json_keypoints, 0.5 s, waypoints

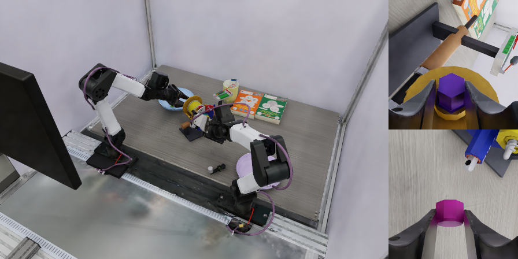R 219 -88 123, 41 60 -69, 83 6 55, 26. L 360 124 137, 74 -44 -51, 44 -25 86, 24. Camera -623 -412 1006, 65 33 -69, 45 -89 0
{"right": {"points": [169.9, -160.4, 205.2, 200.2, -89.6, 110.3, 238.4, -86.9, 135.7]}, "left": {"points": [271.0, 176.3, 197.8, 369.8, 118.3, 155.8, 350.6, 129.4, 118.1]}}

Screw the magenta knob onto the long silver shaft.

{"right": {"points": [170.8, -172.0, 195.5, 232.4, -76.6, 155.3, 247.3, -83.6, 166.7]}, "left": {"points": [268.2, 174.6, 197.6, 360.1, 116.9, 145.6, 351.4, 121.9, 128.3]}}
